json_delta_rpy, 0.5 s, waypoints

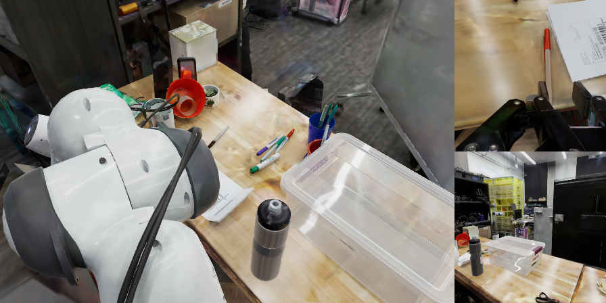R 283 613 74, 65 -14 -75, -20 -98 0, 33. Camera 2 -9 807, 47 52 -71, 74 -68 0

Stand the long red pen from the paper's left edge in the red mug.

{"arm": {"position": {"x": 10.9, "y": 0.2, "z": -58.7}, "rotation": {"roll": 0.4, "pitch": -0.1, "yaw": -0.4}}}
